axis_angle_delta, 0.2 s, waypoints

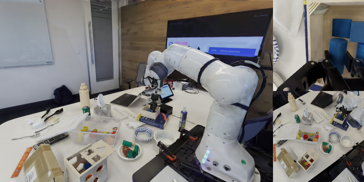R 570 -276 79, -12 33 -94, 33 -88 -35, 29. Camera -98 560 650, 68 -65 -33, -68 -73 3

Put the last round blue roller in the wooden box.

position: 0.0 0.0 0.0; gripper: 4.3
